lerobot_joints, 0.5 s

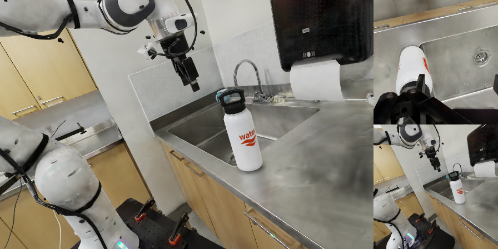R joints -9 -30 -17 -131 2 110 8, 395 -178 576, 18 10 -98, 54 82 18, 88. Camera -63 -576 659, 66 69 -31, 60 -73 -33
{"j1.pos": -9.3, "j2.pos": -30.3, "j3.pos": -16.7, "j4.pos": -131.3, "j5.pos": 1.6, "j6.pos": 110.0, "j7.pos": 8.2, "grip.pos": 100}

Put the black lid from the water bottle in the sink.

{"j1.pos": -14.1, "j2.pos": -14.2, "j3.pos": -15.2, "j4.pos": -115.6, "j5.pos": -1.7, "j6.pos": 104.7, "j7.pos": 29.0, "grip.pos": 100}
